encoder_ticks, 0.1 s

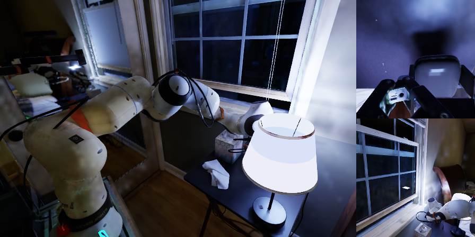R joints 19 77 -43 -66 26 136 69, 748 -197 50, 3 -41 -91, 99 13 -2, 63. Camera 38 -446 686, 49 74 -46, 81 -58 -7
2262,2923,1555,1292,2343,3591,2835,63

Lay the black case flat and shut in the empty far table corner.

2249,2949,1562,1316,2345,3613,2837,23
